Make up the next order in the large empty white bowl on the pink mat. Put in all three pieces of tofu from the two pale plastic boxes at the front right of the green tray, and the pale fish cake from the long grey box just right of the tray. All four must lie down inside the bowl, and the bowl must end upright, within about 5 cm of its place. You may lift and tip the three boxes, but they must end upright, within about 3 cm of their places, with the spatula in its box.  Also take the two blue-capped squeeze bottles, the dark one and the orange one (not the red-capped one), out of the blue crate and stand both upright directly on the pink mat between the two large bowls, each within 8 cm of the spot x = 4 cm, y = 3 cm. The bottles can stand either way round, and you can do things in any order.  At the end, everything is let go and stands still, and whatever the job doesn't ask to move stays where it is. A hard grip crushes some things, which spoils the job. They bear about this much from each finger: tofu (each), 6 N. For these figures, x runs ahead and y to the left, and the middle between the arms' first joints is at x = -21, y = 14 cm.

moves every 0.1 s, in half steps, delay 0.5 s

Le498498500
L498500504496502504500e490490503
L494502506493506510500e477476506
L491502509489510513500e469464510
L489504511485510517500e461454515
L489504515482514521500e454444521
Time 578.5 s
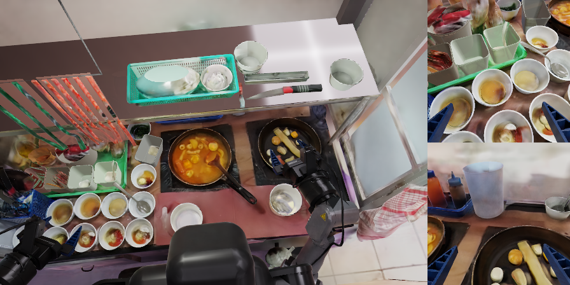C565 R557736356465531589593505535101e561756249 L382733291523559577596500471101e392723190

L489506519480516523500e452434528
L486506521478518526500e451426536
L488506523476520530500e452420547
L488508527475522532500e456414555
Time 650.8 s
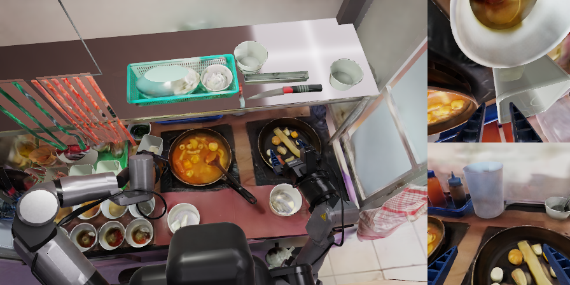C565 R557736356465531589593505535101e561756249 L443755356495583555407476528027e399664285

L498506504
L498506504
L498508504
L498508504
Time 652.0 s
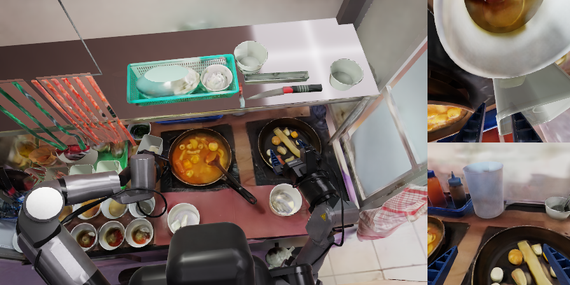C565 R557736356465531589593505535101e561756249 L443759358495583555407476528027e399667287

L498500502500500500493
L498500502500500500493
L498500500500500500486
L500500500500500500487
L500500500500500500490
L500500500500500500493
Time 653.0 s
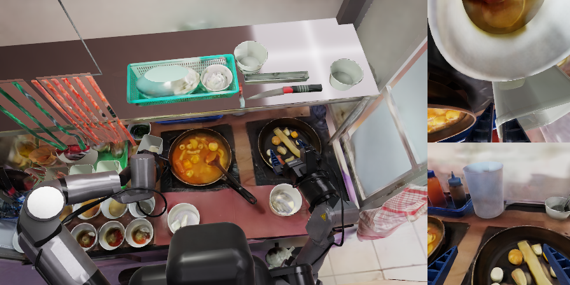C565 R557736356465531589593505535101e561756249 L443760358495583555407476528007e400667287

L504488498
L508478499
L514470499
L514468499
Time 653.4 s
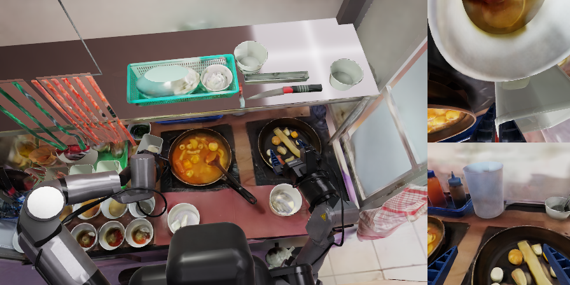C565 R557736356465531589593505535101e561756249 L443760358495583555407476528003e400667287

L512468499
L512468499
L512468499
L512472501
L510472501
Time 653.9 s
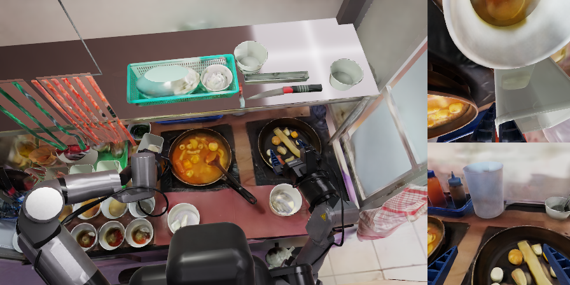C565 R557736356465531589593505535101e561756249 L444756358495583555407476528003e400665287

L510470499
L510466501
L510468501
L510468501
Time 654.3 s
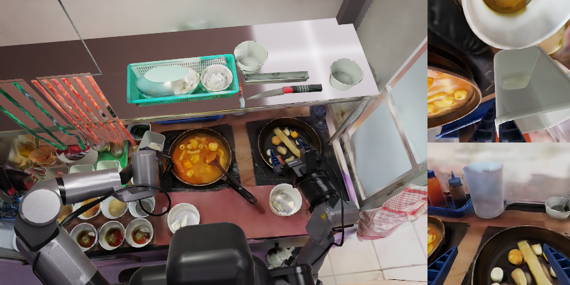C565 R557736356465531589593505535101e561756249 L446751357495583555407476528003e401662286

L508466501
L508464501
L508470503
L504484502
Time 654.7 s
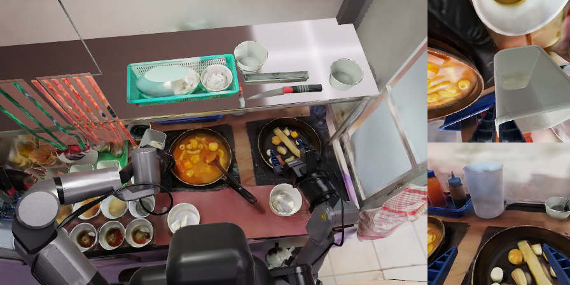C565 R557736356465531589593505535101e561756249 L448746357495583555407476528003e402659285

L502492502
L500496502
L500496502
L500496502
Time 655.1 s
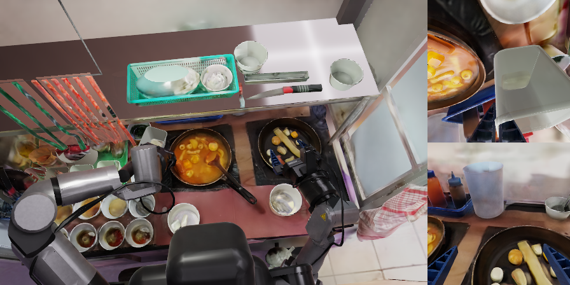C565 R557736356465531589593505535101e561756249 L450740356495583555407476528003e402657283

L500496502
L500496502
hold
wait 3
L502500494498500498498e498500498
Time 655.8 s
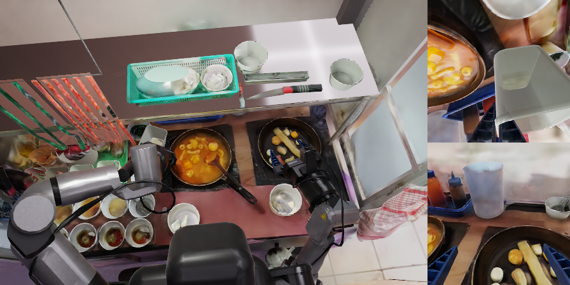C565 R557736356465531589593505535101e561756249 L450739356495583555407476528003e402656283

L505500482492498495498e496498496
L513500465486496493498e495496492
L520496447481496489498e491492489
L527492432477496484498e485490483
L532488420473496482498e483490481
L539484409471500482498e483490481
L542478401469500480498e484490479
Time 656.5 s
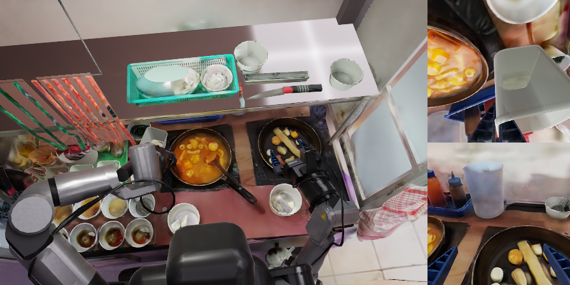C565 R557736356465531589593505535101e561756249 L451739354496585552406479528003e402656282

L544472397469502480498e484490479
L544466399471504482498e484492479
L543464403471506482498e485494481
L537464413475506482498e487494481
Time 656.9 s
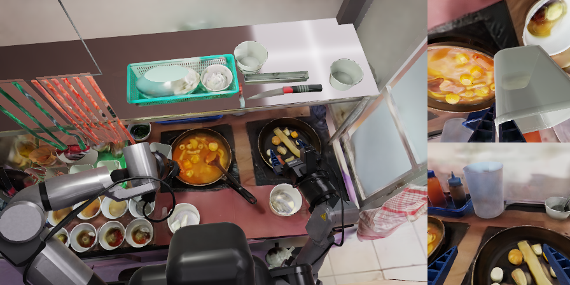C565 R557736356465531589593505535101e561756249 L457737338506594535404496527003e399654279

L530468426481506487498e487494483
L520474443485506491498e493496489
L513486465490504495498e494498494
L503496486e496500496
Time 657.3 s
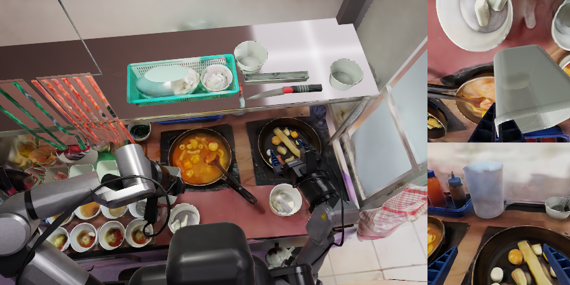C565 R557736356465531589593505535101e561756249 L466731317520597513405516527003e396653275

L500500496
hold
hold
hold
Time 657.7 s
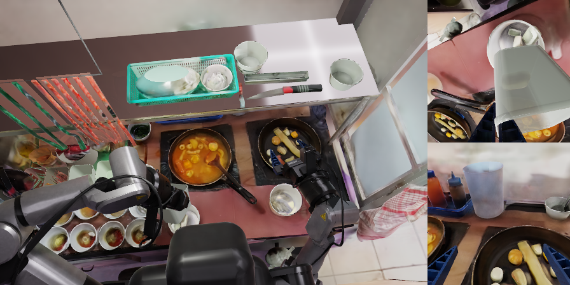C565 R557736356465531589593505535101e561756249 L472725303529596498408529528003e394652272

L509504489490494495498
L517508481483488489498
L517510485483488491498
L515510485479486488498
L519510481475482486498
L511510489483486491498
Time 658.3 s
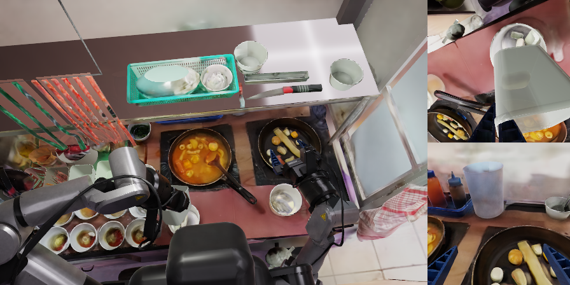C565 R557736356465531589593505535101e561756249 L472724301530595497409530527003e394652272

L509508493483488489498
L513508487477482484498
L513510489475480482498
L509510489473480480498
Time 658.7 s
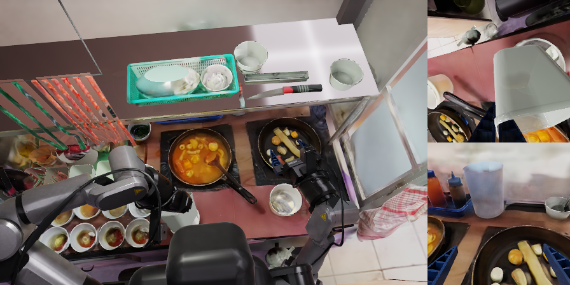C565 R557736356465531589593505535101e561756249 L477726298539591487410541514003e393654273

L505512490476480478498
L503512492476480478498
L501512492476480478498
L498514494478480478498
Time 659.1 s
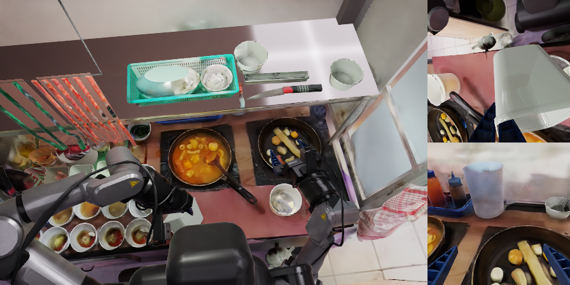C565 R557736356465531589593505535101e561756249 L480727295550584479414551497003e390658273

L494514498478480476498
L492512499478480476498
L488512503480480474498
L484512505480482474498
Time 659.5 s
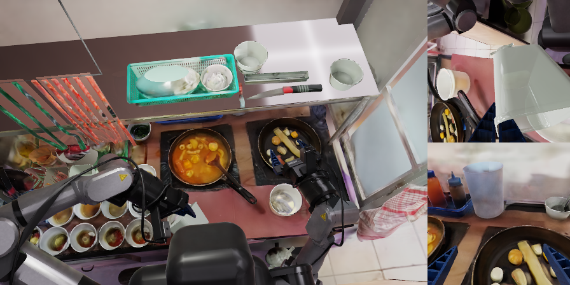C565 R557736356465531589593505535101e561756249 L481728294566570474425562476003e384664271

L481512509482482477498
L481510513486482479498
L485508511487486483498
L485506509489488485498
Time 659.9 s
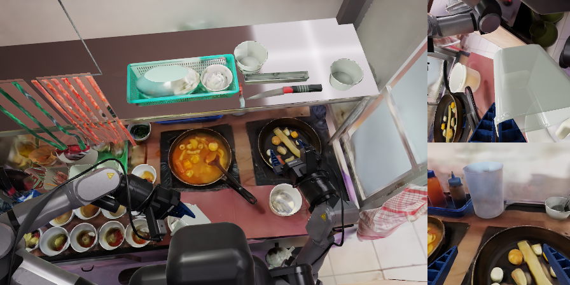C565 R557736356465531589593505535101e561756249 L481730294581553475442569457003e379671267

L485504509491490485498
L485506509491490485498
L487506507493490487498
L490506503493490489498
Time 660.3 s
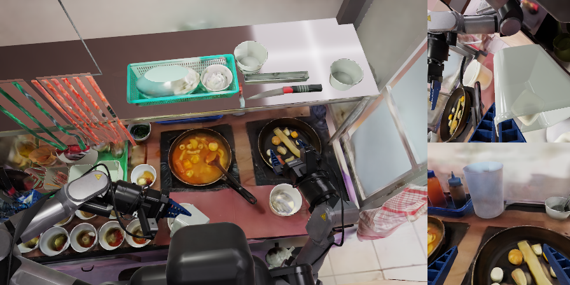C565 R557736356465531589593505535101e561756249 L478731295591536480459572444003e375677263

L490504503493492489498
L490504503495494490498
L490506503497494490498
L492504501495494492498
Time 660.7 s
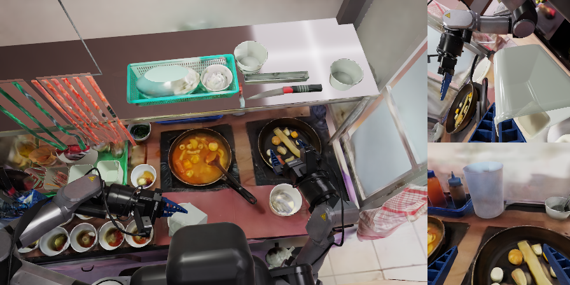C565 R557736356465531589593505535101e561756249 L475731297596524485472572437003e373681261

L494504502494494494498
L496504500496496494498
L494504500496496494498
L494504502496496494498
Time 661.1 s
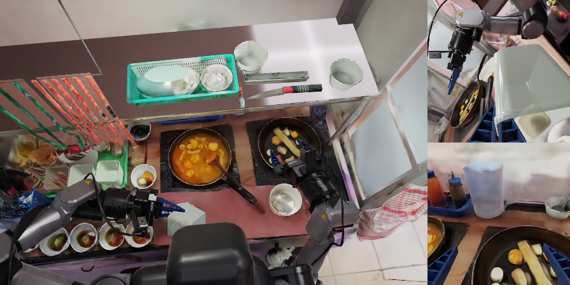C565 R557736356465531589593505535101e561756249 L473732298598516490481572433003e372683259

L494504502497496492498
L496502500497496492498
L496504500496496494498
L494504502496496494498
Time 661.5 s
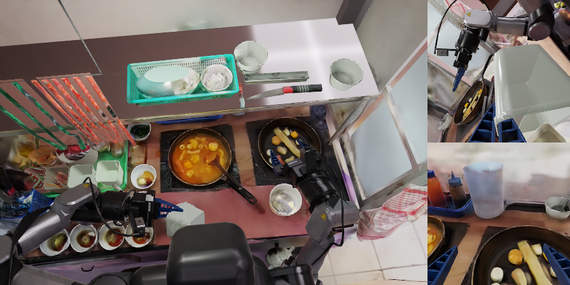C565 R557736356465531589593505535101e561756249 L472732299599511493487571431003e371685258

L494504502497496492498
L496504500497496492498
L498504500496496494498e504496506
L498502498e503492508
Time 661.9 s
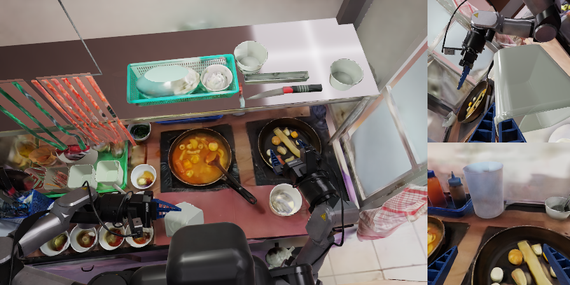C565 R557736356465531589593505535101e561756249 L470732299600506496493571429003e371687257

hold
hold
hold
L512498495505508514498
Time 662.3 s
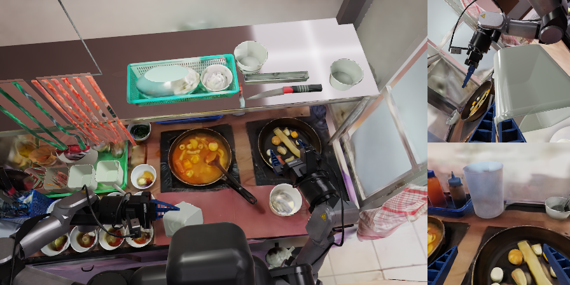C565 R557736356465531589593505535101e561756249 L469733300600500499499570428003e371689257

L523496492508518527498
L527490492512520529498
L527492492514520529498
L525492488516520529498
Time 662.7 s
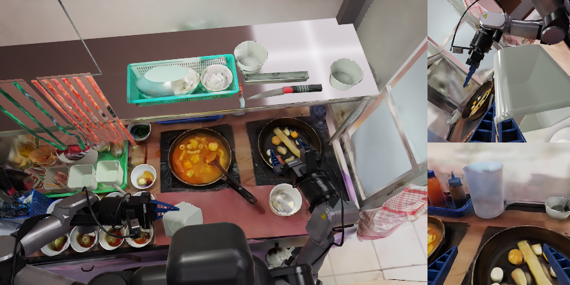C565 R557736356465531589593505535101e561756249 L469733300600500500500569428003e371687258

L525492486516520527498
L517494491509512515498
L515494489511512515498
L519496483512516525498
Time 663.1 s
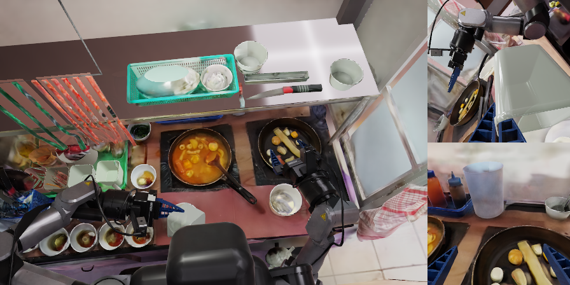C565 R557736356465531589593505535101e561756249 L473733298598518489479571433003e373682260

L523488486518520527498
L519486489520522526498
L515484493520522526498
L512484497520520526498
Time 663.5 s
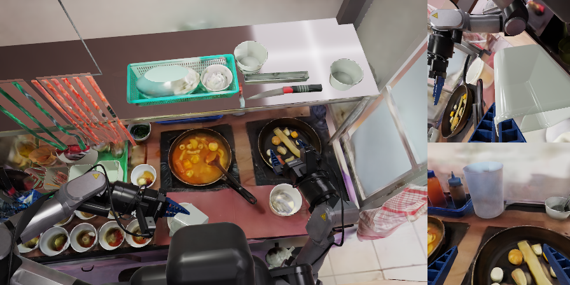C565 R557736356465531589593505535101e561756249 L477731296592535481460571442003e375676264

L508482503522520524498
L504480504522520524498
L501478508522520522498
L501478512524520522498
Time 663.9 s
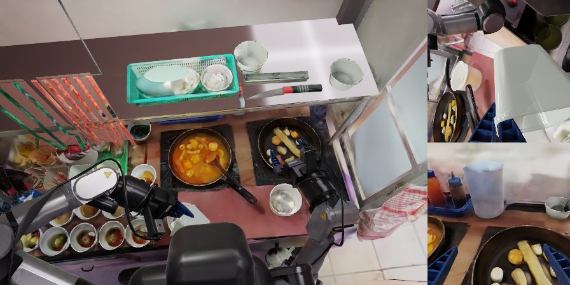C565 R557736356465531589593505535101e561756249 L480730294580555474440568457003e380669267

L497478514524518522498
L495476514527520520498
L493476517525518518498
L493478517523516518498
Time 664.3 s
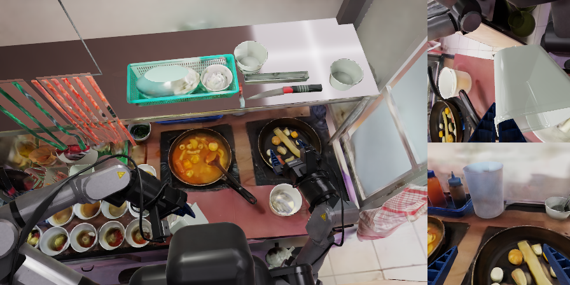C565 R557736356465531589593505535101e561756249 L481726294564572473423560477003e386661271

L495484514517512511498
L500492506508506505498
hold
hold
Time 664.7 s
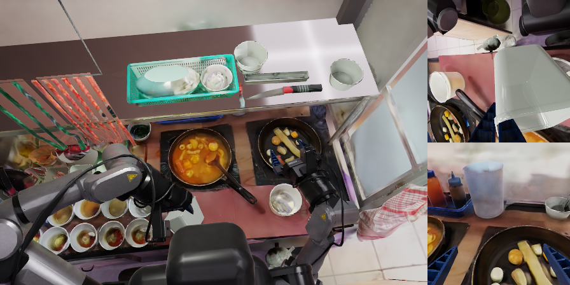C565 R557736356465531589593505535101e561756249 L480722296549585479413550498003e392654272

hold
hold
L498504506e500500502
L491514517506498504498e502502504
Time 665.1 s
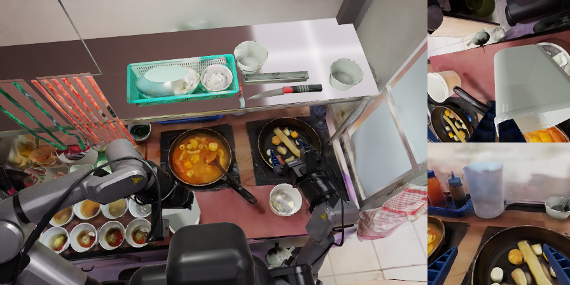C565 R557736356465531589593505535101e561756249 L479719298542590484410543509003e395651272

L481528535511498511498e505504508
L474540548515498515498e509504515
L467546564521498518498e513506517
L460550577524498522498e515506519
L457550585526500524498e516508523
L455546589528502524498e518510523
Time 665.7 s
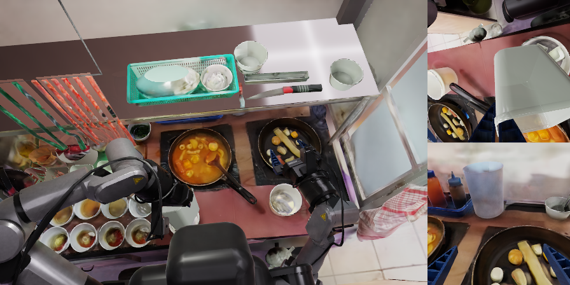C565 R557736356465531589593505535101e561756249 L477721301539591488409540510003e395651273

L455542593530502524498e516512523
L457536593532504525498e518512523
L463528589532506523498e518512521
L468520584531506520498e516512521
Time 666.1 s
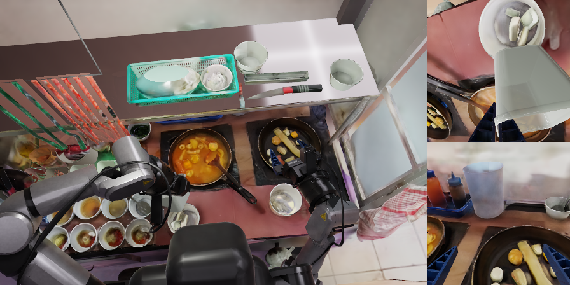C565 R557736356465531589593505535101e561756249 L470730316525597505404524516003e398652276

L474516578529508520498e516514521
L481512569525510518498e517512519
L488508557521510514498e515510515
L493504546519508511498e511510513
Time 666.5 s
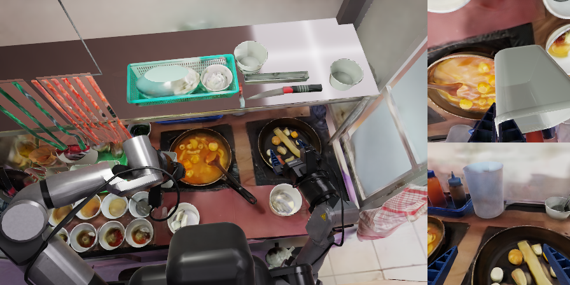C565 R557736356465531589593505535101e561756249 L461737337508596528402502522003e402654281

L496504532513506509498e509508511
L499504516506504504498e506506506
L498504506e502504502
L498504500
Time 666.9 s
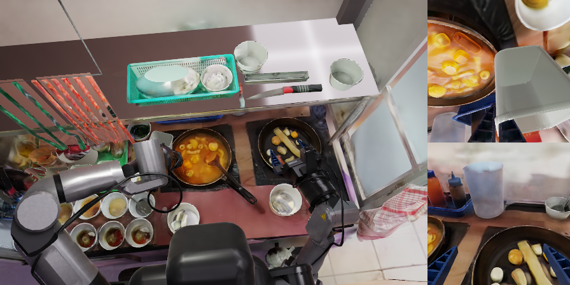C565 R557736356465531589593505535101e561756249 L456739353498588548405483527003e405656285

hold
hold
hold
hold
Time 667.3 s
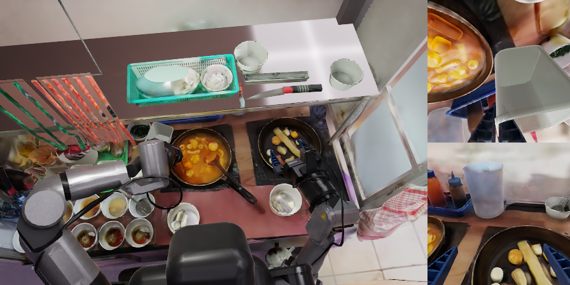C565 R557736356465531589593505535101e561756249 L455739359496583555407476529003e407657286

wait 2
R494504504498498498465 L494510500
R489510509498496498465 L488522499
R485512511496494498478e537490491 L484528499
R485512511496494496500e549486488 L484526497
R487518509496494494500 L484524497
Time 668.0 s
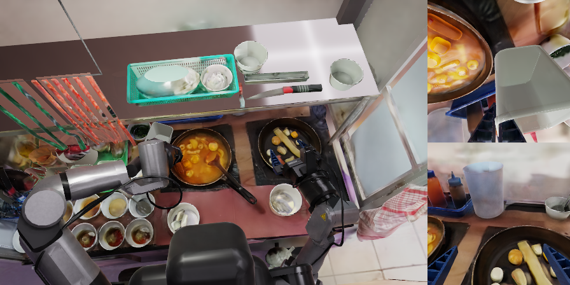C565 R557736356465531589593505535101e562756249 L455739359496583555407476529003e406658286

R487516511496494498500 L484526499
R487514511496494496500e534486501 L484526499
R485510511496494496500e538484499 L486524497
R492512503496496498500 L490514497
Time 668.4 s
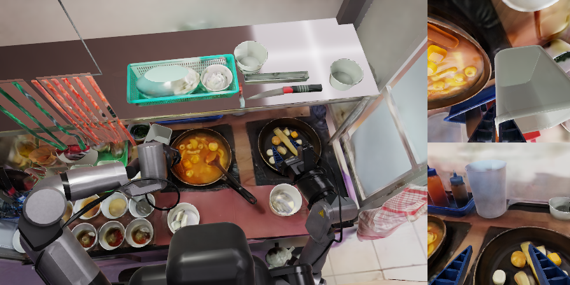C565 R555737358463532587592504538066e565755249 L453744359496583555407476529003e405659287

R494508504498496498500 L490512499
R491508507 L488514499
R489508509498496498500 L486518497
R489506507e520490506 L488516499
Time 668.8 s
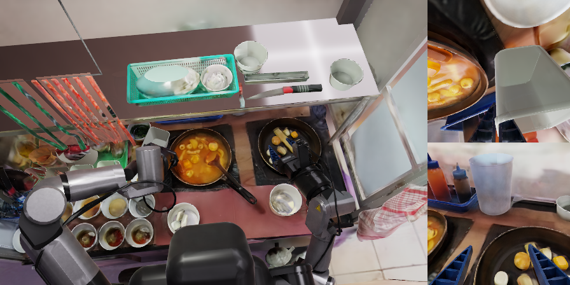C565 R552740360461535585591502541066e570753249 L450749359496583555407476529003e404661287

R492506505498496498500e522490504 L488512499
R494510504496496498500 L490510499
R494508506 L490510499
R494504506498498498500 L492510499e490514501
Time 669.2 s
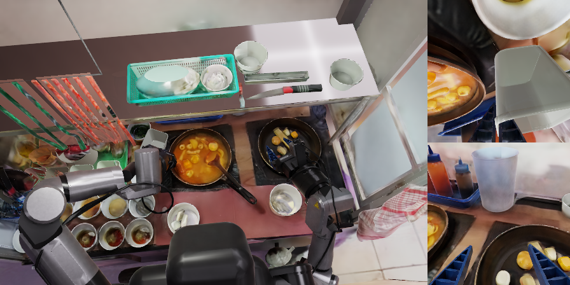C565 R550742361459537583590501544066e573752249 L448752359496583555407476529003e403663287

R494504504 L492510499e490514501
R496504504498498498500 L494508498
R496504504e512494503 L494504500
R496504504e512492501 L494504500
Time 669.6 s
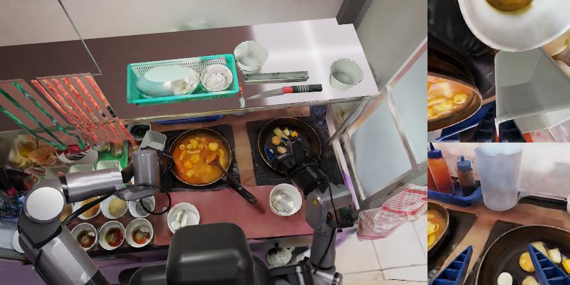C565 R549743362458539582589501546066e575751250 L446754359496583555407476529003e401664287

R496504502500498500500 L494506500
R496506502498498500500 L494506500
R498504504 L494506500
R496502504500498498500 L494504500
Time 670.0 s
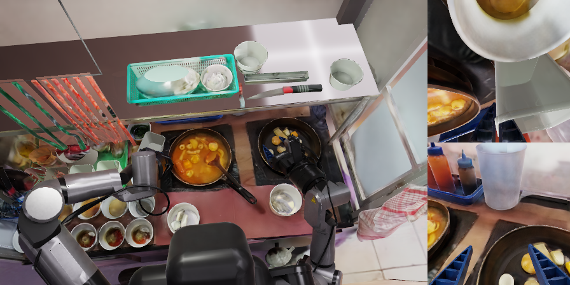C565 R548744363457540581588501547066e576750252 L445756358496583555407476529003e400666287

R498504502 L494504500
R498504502498498498500 L496506500
R496504504 L494506500
R496502504 L494506500
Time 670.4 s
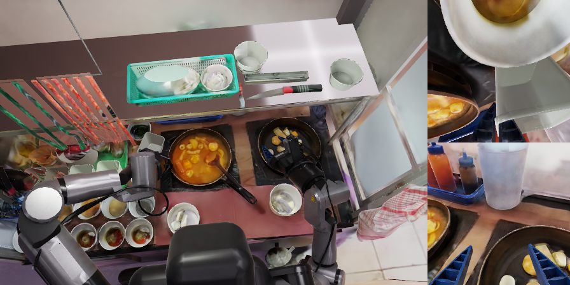C565 R547744364456541580588501547066e577750252 L444757358496583555407476529003e399667287

R496502504 L494504500
R498502502500498500500 L496504500
hold
hold
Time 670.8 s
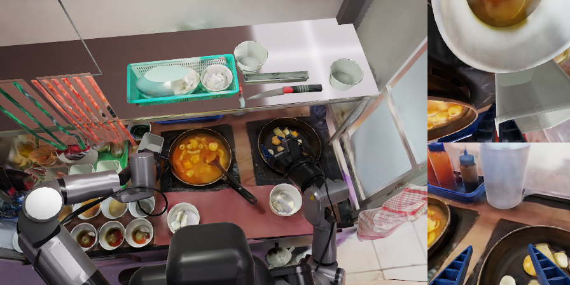C565 R547745364456542580587500548066e577749253 L443759358496583555407476529003e399668287

hold
hold
L498500500500498500519
L498500500500498500519
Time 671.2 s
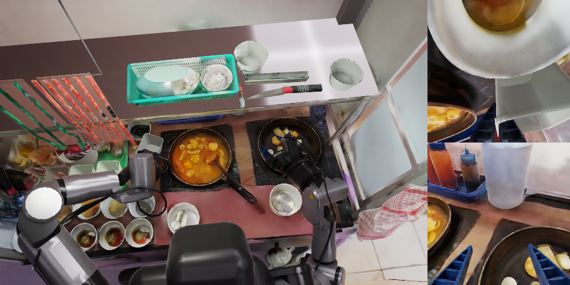C565 R546746364455542579587500549066e577749253 L443759358496583555407476529003e399668287

L500500500500500500512
hold
hold
hold
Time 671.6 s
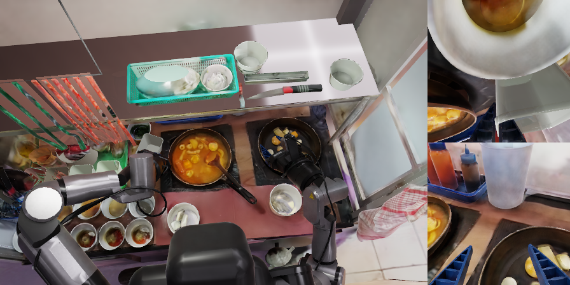C565 R546746364455542579587500549066e577749253 L443760358496583555407476529005e399668287

hold
L500488494
L501478490
L503470490
L503470488
L503470488
L503474492
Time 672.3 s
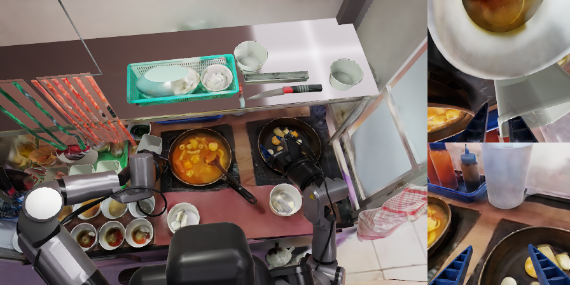C565 R546746364455542579587500549066e577749253 L442759358495583555407476528020e398668287

L503474492
L503472488
L503470488
L503470488
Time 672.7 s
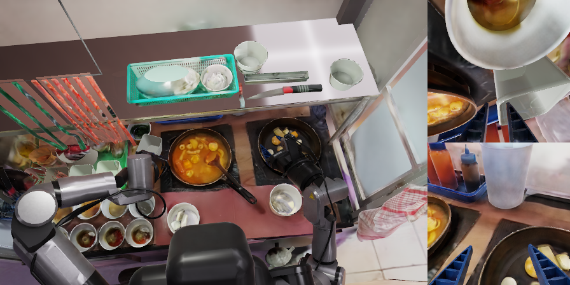C565 R546746364455542579587500549066e577749253 L443755355495584555407476528020e397665285

L503470488
L503476490
L502486496
L502494500
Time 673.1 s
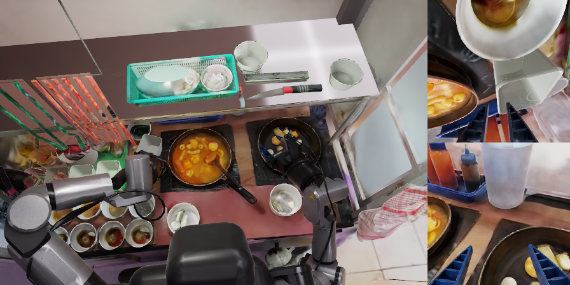C565 R546746364455542579587500549066e577749253 L443750353495584555407476528020e396662282

hold
hold
hold
hold
